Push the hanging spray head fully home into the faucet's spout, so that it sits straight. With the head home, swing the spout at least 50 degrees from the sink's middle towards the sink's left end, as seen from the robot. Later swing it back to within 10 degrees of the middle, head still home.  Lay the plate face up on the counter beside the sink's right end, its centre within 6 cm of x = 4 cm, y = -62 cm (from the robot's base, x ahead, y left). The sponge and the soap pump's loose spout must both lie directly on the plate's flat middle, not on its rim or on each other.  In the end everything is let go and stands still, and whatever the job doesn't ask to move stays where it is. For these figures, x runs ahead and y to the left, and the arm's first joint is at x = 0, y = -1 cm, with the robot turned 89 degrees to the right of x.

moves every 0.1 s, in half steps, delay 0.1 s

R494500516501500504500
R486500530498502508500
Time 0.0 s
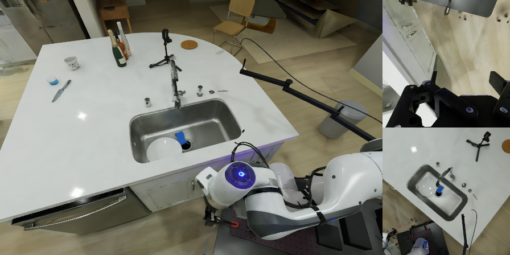C553 R514688292481598502491501400089e647621298

R476500559498502516500
R468500583499502520500
R466500598501502523500
R468498605500502526500
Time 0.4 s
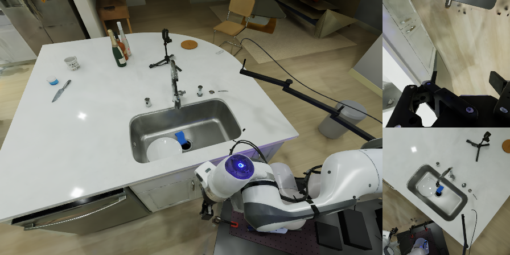C553 R510689298476597500489497401089e647621298

R469496606500502526500
R471496605501502528500
R480496582503500522500
R480498580504500521500
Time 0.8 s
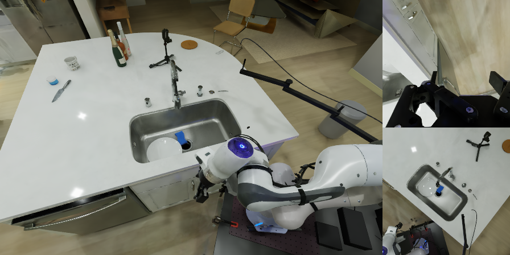C553 R505688312464593499488494401089e647621297

R477498585504500521500
R471498595504502524500
R478500579502500518500
R477502582502500518500
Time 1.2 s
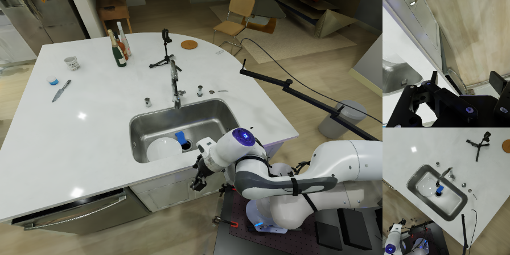C553 R501688323454589499487492401089e646620297

R472502588503502519500
R466502598503502522500
R476504580504502517500
R474506581503502515500
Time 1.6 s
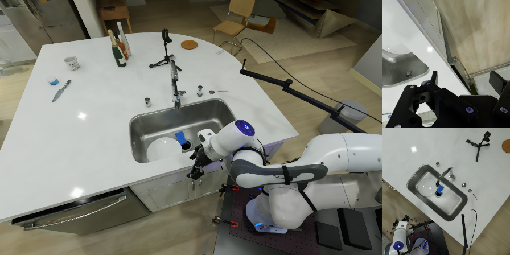C553 R496687336444583499486489402089e643618301

R471502584502500518500
R465500592501500521500
R469498573499500517500
R463496572498500518500
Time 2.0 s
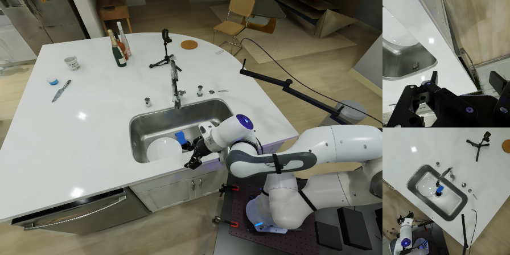C553 R494688346438578500485488402089e640615305

R459494577499500520500
R455492589498500523500
R463494572499500517500
R461496576499500517500
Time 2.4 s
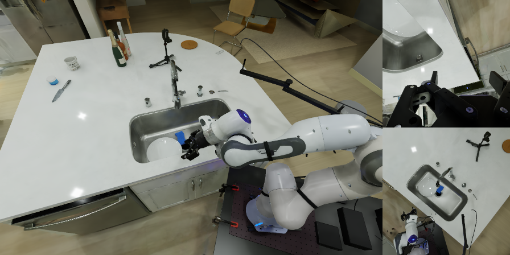C553 R489688357430572500485485402089e636614314

R460494581499502520500
R458494592499502524500
R466494575500500519500
R467494577502504518500
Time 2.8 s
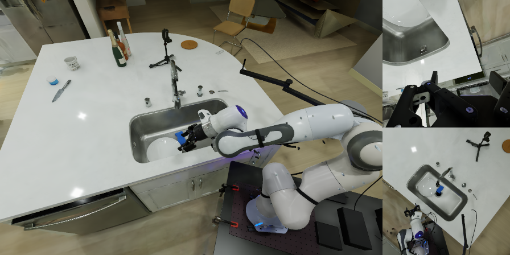C553 R484688370423564500486482403089e632614326

R465490582502506518500
R465492590502508518500
R474494599504518514500
R481494603505530508500
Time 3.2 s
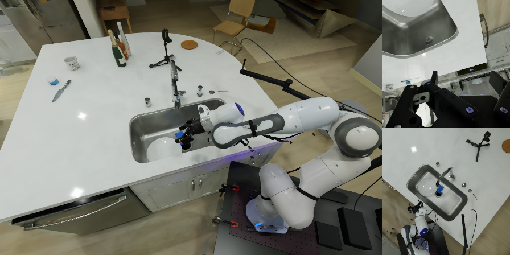C553 R480688379419558503483481403089e630616335

R489494579508526505500
R495498580509532499500
R498502588508540495500
R500504603510550493500
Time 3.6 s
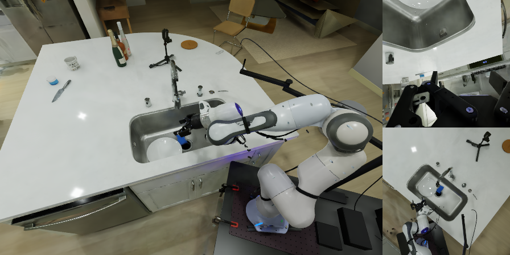C553 R480687391418555515470482406089e624615337

R500504610511554491500
R499504611512556490500
R498504614512558490500
R498502614514558488500
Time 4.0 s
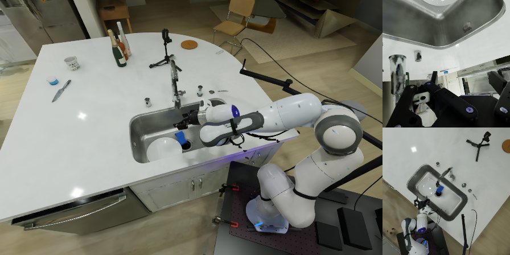C553 R481688405426556537448486416089e611609332

R499500615514560488500
R499498615514558488500
R499496608515554490500
R497494590513544491500
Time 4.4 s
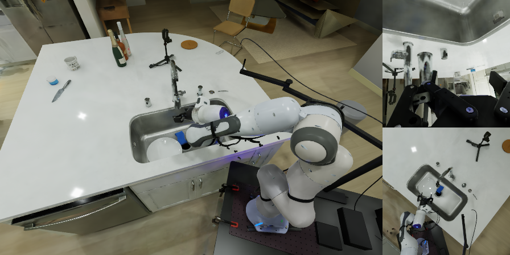C553 R482689419441558556427491433089e590604323

R498494578513538494500
R502492568511534495500
R503490560509528496500
R501490552508524497500
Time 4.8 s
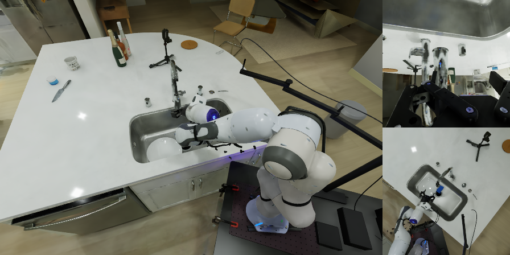C553 R482690428454557569415496447089e571606315

R497492543505518497500
R496492534503514498500
R495492529502514499500
R496494527502512499500
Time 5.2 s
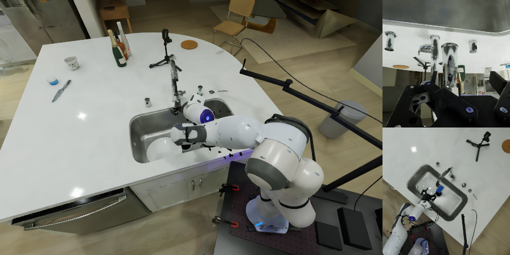C553 R483689434462555574411499454089e560609310

R496494527502512499500
R494494523500510500500
R494494516500508500500
R493494512
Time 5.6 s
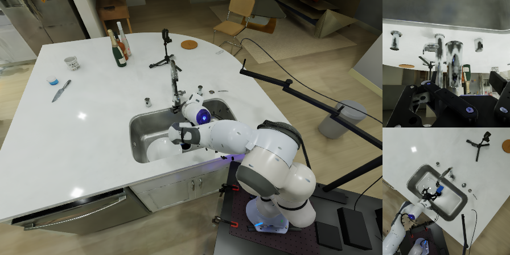C553 R483689437466554577409501459089e555612307

R493494507
R493494504
R495494503
R495494503
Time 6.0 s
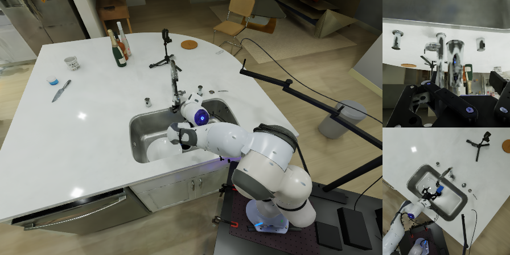C553 R483689437467554578408501461089e552613305

R497496502
hold
hold
hold
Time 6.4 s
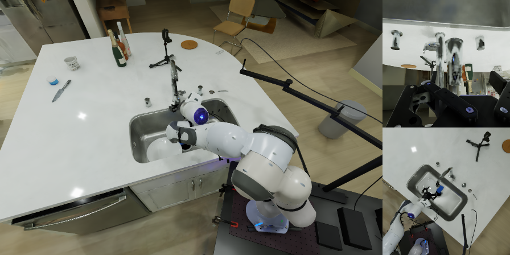C553 R482688438467554577408500461089e552613305

hold
R499506506
R497512514
R491526534500498500490
R486538552500496500490
R483542569503496501486
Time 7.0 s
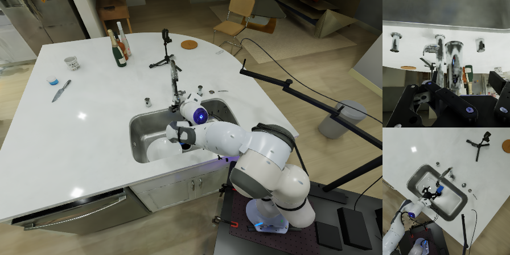C553 R482692439467556576408500461083e551614308

R482538574504498502494
R479528566505498504494
R476522554505498504500
R475514535505498504500
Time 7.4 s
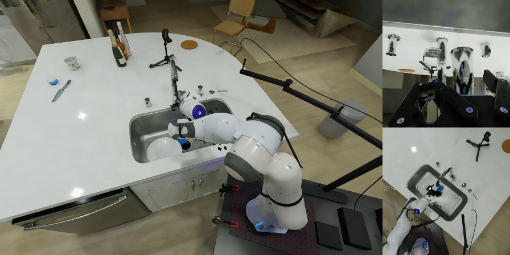C553 R481699449467557575409501459072e549617319

R477508523505500504500
R482502512505500504500
R484500505505500504500
R488500503505500504460
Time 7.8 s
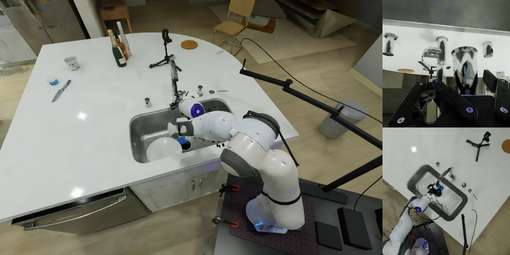C553 R479701453467557576409501459072e547619323

R492498503505500504460
R495498503505500504460
R495498503503500505460
R497500502502500503460
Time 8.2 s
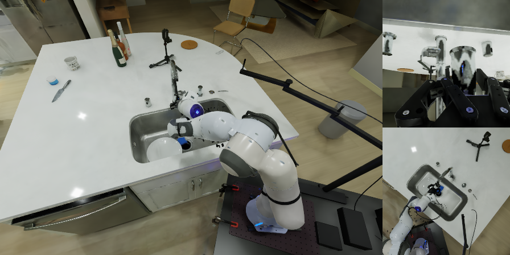C553 R478700453467556576409501459045e547619323

R498500501501500502460
R500500500501500502460
R501500497500498500460
hold
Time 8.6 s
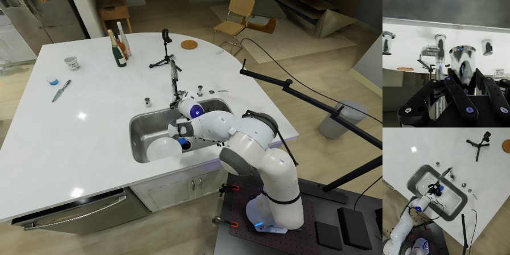C553 R477700453466555577409500460041e547620324

hold
R502500496
R501500494
R503492493494502499490
R503486491492502498490
R506468484480506494490
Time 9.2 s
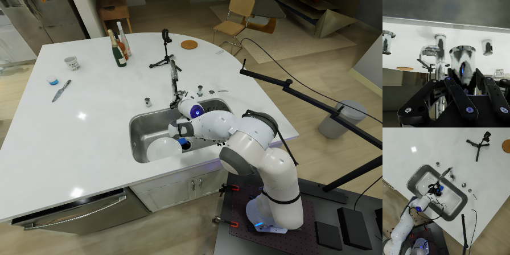C553 R478700454466555576409501459041e547620323

R507450478471512493490
R505428478466514491490
R496408483466516491490
R492398498467518490490
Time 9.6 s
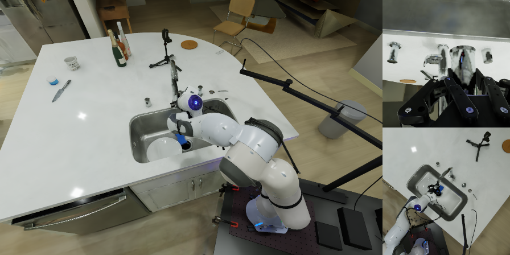C553 R480698450472569567407499463041e546618314

R492392510468518488490
R491394523477514486490
R489396531483512489490
R488408537493508493490
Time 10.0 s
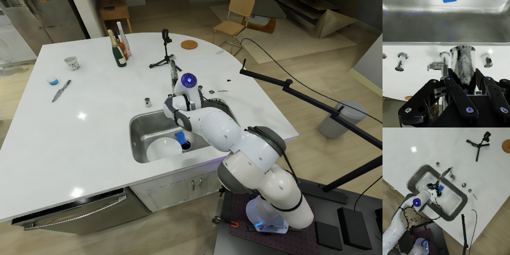C553 R481688448480582554405497469041e544619310

R489420541498506494490
R488434537502506496490
R489446531502504496490
R489458524
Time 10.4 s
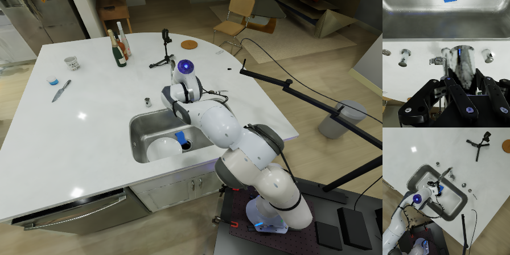C553 R480679452483584551404498471041e543620313

R490466518
R493472514
R492476510
R494478509503502498526
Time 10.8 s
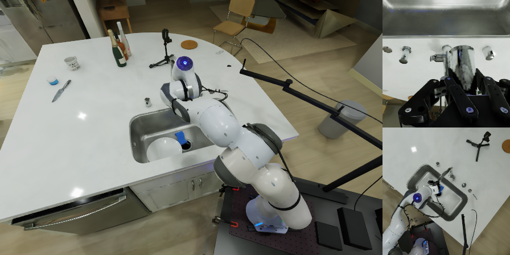C553 R480677454483584551404498471041e543620314

R493478507503502498526
R493478507502502499526
R491482504502502499520
R488490496499500498510
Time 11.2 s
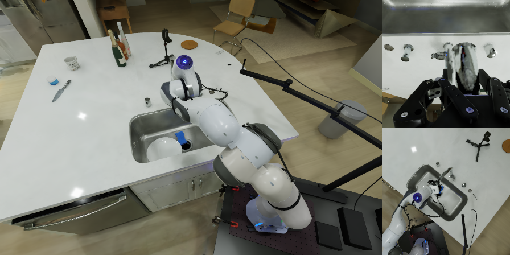C553 R480675456484584553404499472061e542621314

R489496490
R493500493
R499502496
R502502496
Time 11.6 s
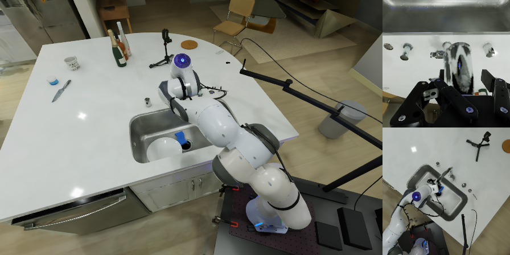C553 R479674455485584552404500472067e542621315

R502500496
R501500497
R499500496
R499500496
R497492502502500503500
R495482508506500506500
R492460524511500510511
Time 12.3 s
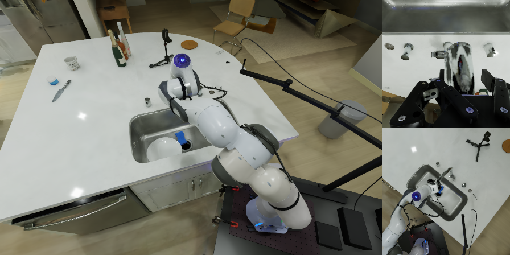C553 R479674455485584553404500473067e541622315

R489438541519502514511
R486424552524502518517
R485418560525502520508
R486432552519500518511
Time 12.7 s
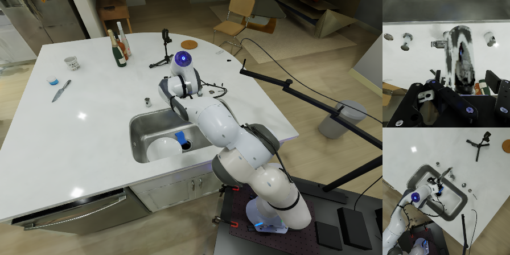C553 R478666460483579559403498474082e542621315

R487446542515500516500
R485468529512498514500
R483482518506498513500
R482492512505498511500
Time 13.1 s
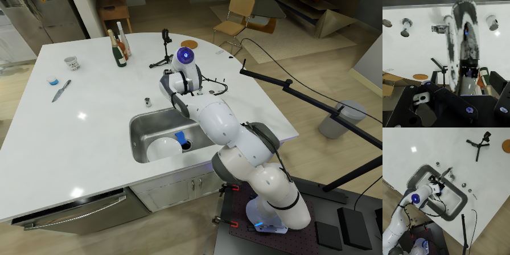C553 R479659465481573565403497475089e542621316

R482496509502496511500
R485496510504496509500
R485496510503496508500
R490496507502496506500
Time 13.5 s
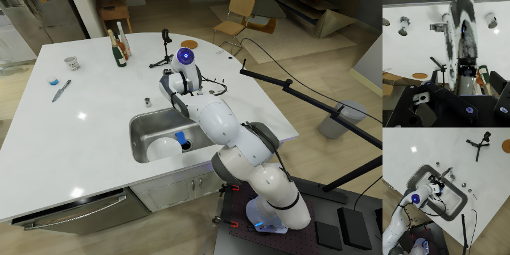C553 R478658465479572566403495475089e542622317

R493496504
R496496501
R499496498
hold
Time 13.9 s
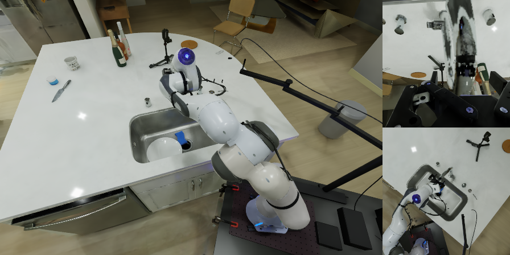C553 R476658467477571566404493475089e542622318

hold
R501504497
R501506497
R502506499
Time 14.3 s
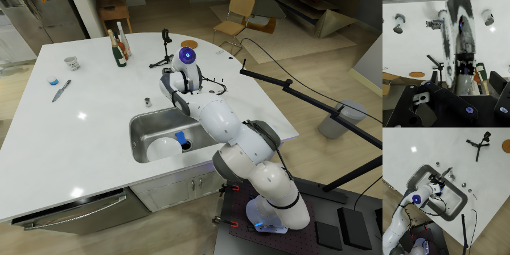C553 R476657466476571566404493473089e543621318

R502506499
R503504501
R504504499
R504512495497502499500
R505520490495502496500
R507538474491500494490
R507556460486500490490
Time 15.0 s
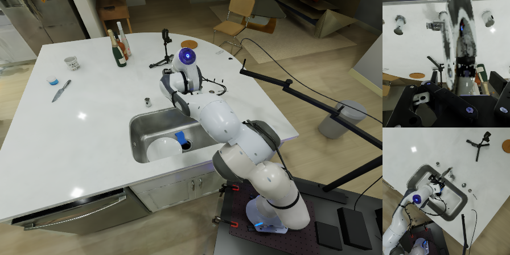C553 R477659466477572565404493473088e543621318

R510570446481498486485
R512572442480498484493
R515552454484500487494
R520544461487500487494
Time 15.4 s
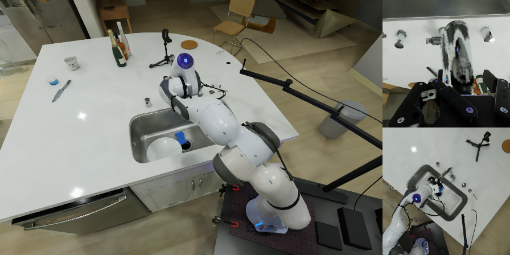C553 R476669460479578559404495472071e542621316

R523536466488500489494
R522532469490500488495
R520522472491500489500
R518514476492500491500
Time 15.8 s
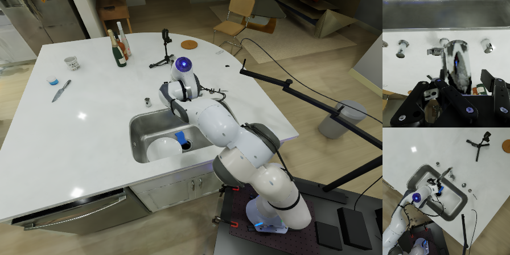C553 R477675456481581555404497472065e542621315

R517508479493502493500
R518504484496502493500
R517500486497502495500
R517498489497502495460
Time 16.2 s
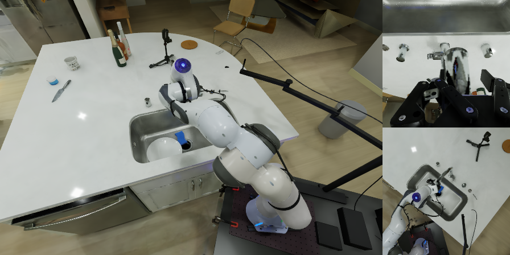C553 R477678454482583553404498471065e542621314

R518494491497502495460
R516494492497502495460
R516494492497502495460
R513494491498502497460
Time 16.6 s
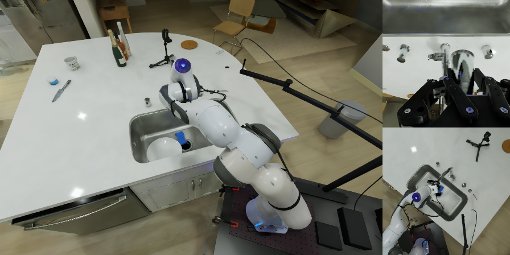C553 R478678454483583553404499471043e542621314

R510494493499504498460
R507496496500504500460
R503496498500504500460
hold
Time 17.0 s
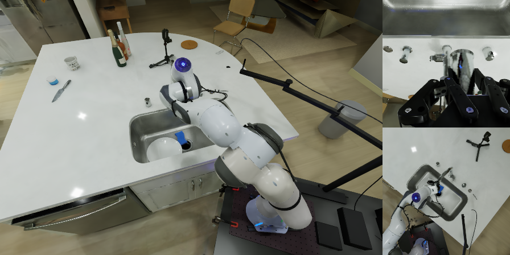C553 R479677453485584552404500472041e543620313

hold
R501498504
R501498504
R499496506
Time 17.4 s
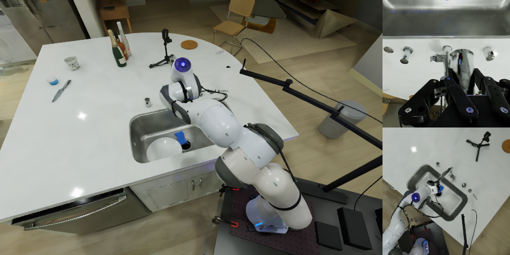C553 R479677453485584552404500472041e544620313

R500496507
R499490510
R499486513
R498482516
R498478518
R497476521
R497476521
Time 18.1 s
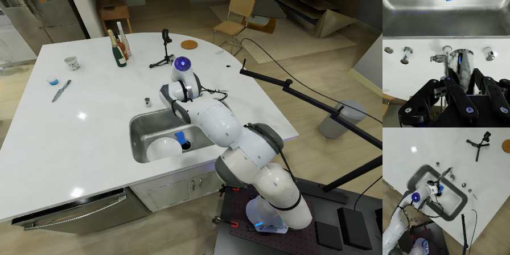C553 R479677453485584552404500473041e544620314

R496480519
R496482519
R496482519
R496482519
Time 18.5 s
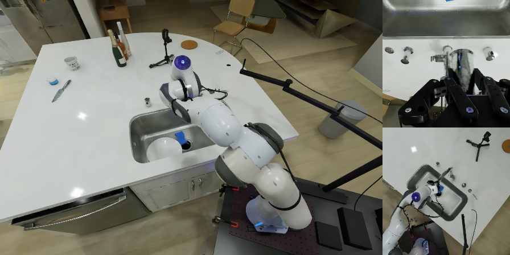C553 R479676453485585551404500473041e544620314

R496482519
R494482520
R494482520507500503490
R494482520507500503490
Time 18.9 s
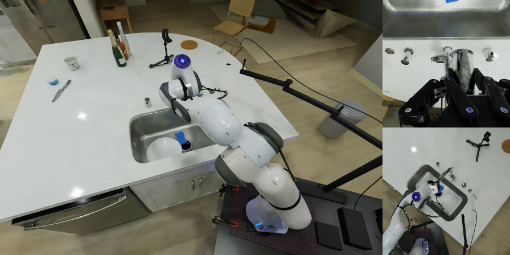C553 R479676453486585550404500473041e544620314

R493482519507500503490
R493482519507500503490
R493482519507500503490
R493482519507500503490
R493482519507500503490
R493482519507500503490
R493482519507500503490
R493482519507500503490
R493482519507500503490
R493482519507500503522
R493482519507500503522
R493482519507500503522
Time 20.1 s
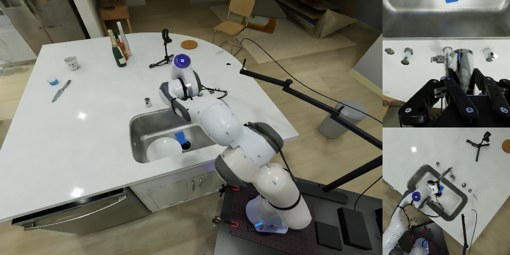C553 R479675453486585550404500473044e544620315

R496492512506500501515
R494512499502498499506
R491524489
R492524488
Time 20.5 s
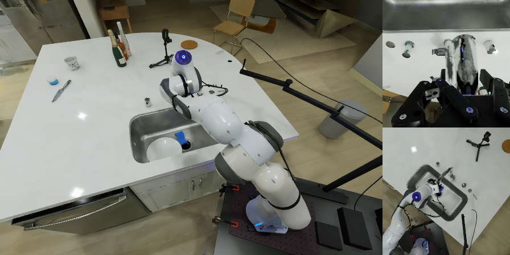C553 R479671456485584553404499473062e544620316

R498518494
R505512497
R506506498
R503502498
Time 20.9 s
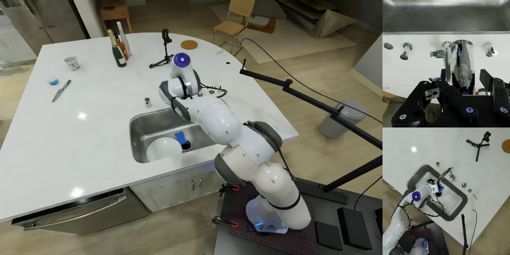C553 R478674455485584552404500472062e543620316

hold
R501488504504500502500
R500478512505500504500
R498458525511502510513
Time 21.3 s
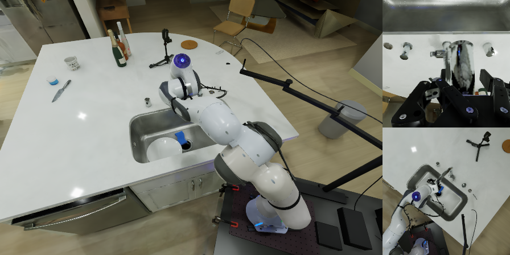C553 R478673456484583553404500472062e543620316

R495442537515502512513
R492428546520502516521
R490420550519504518511
R490432543515502516513
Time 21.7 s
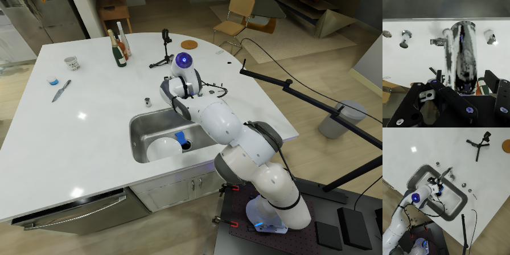C553 R478666461481577561404498473079e544620316

R490444535510502515505
R488464522503502512500
R487480513499500510500
R486488507498500508500
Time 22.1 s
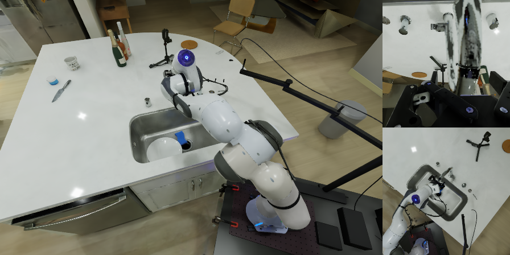C553 R478659465480572567404497474089e544620317

R486494504498500508500
R486494504497500509500
R488494503497500509500
R491494504497500507500
